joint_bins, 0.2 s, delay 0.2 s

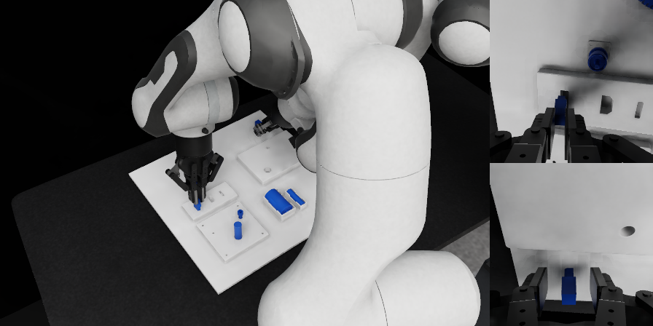R joints 42 39 -15 -127 13 200 145, 603 7 34, 59 11 -80, -18 98 1, 34. L joints -19 22 17 -128 3 134 -55, 482 256 54, -25 16 -96, 8 -98 -18, 9. Camera -178 507 884, 60 -34 -73, -51 -86 -2

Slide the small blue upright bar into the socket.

128 128 128 128 128 128 128 102 128 129 127 129 128 128 129 0
